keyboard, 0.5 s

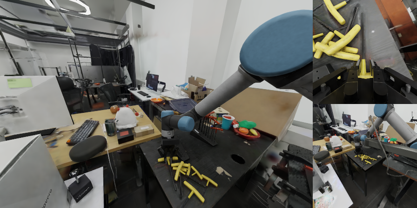R 76 536 440, 3 95 -31, -100 0 -10, 22. Camera 568, 0 36 93, 100 -1 0

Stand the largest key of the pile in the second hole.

> f4 s2 x1
